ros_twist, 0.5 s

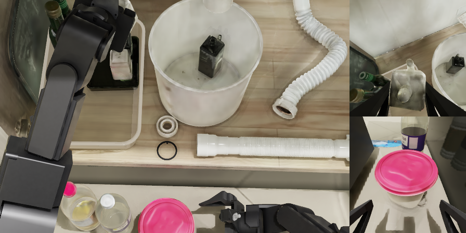R 339 -40 113, 1 92 -40, 100 -1 0, 99. L 644 148 526, 79 -15 -59, -33 -92 -22, 45. Camera 107 22 1234, 42 1 -91, 3 -100 0

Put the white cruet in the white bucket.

right_twist: {linear: {x: 0.000, y: 0.000, z: 0.000}, angular: {x: 0.00, y: 0.00, z: 0.00}}
right_gripper: {position: 0.099}
left_twist: {linear: {x: -0.027, y: -0.116, z: 0.016}, angular: {x: 0.01, y: -0.01, z: -0.36}}
left_gripper: {position: 0.002}
